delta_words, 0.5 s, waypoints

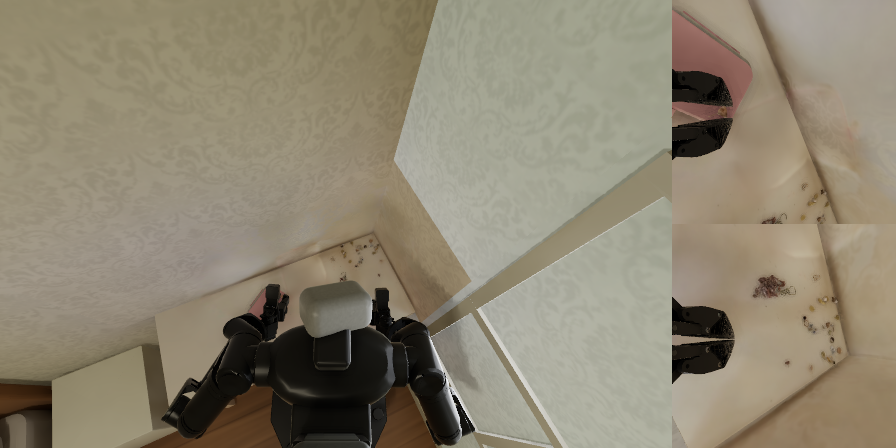R 189 1350 372, -3 79 61, 100 0 6, 0. L -194 1345 393, 6 75 66, 100 0 -9, 14. Camera 1430, 2 88 48, 100 -2 0

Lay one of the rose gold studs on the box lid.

R right 0 L left 46 down 3 near 35 tipaway 0 close 9
